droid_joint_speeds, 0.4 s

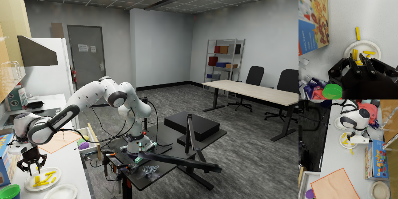R joints 35 40 -45 -97 33 124 -104, 674 -31 47, 2 0 -100, -99 13 -2, 34. Camera 701 971 716, -63 -72 -30, -75 66 0

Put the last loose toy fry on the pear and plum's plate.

[-0.19, -0.03, 0.01, -0.06, -0.01, 0.04, -0.54, 0.61]
